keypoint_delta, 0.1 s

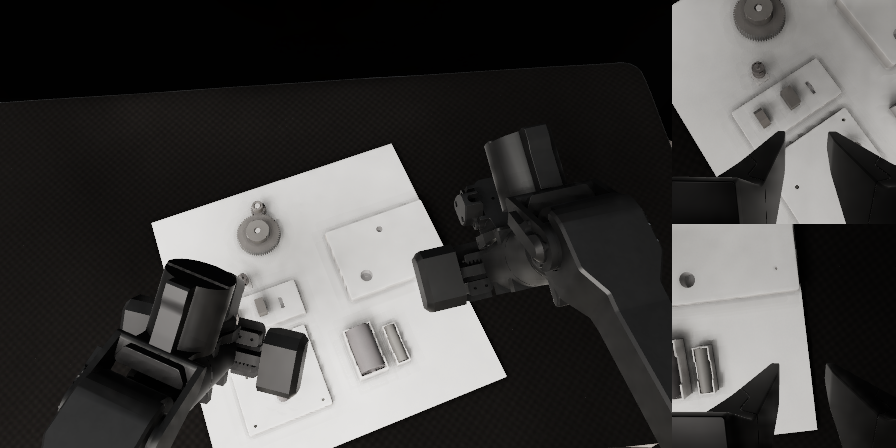R 169 623 226, -6 97 25, 97 0 24, 24. L -113 635 166, 16 84 51, 97 -4 -24, 22. Camera 779, 0 91 42, 100 0 0

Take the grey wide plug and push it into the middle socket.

R500500500496500499505500501 L491487477519487511513483524
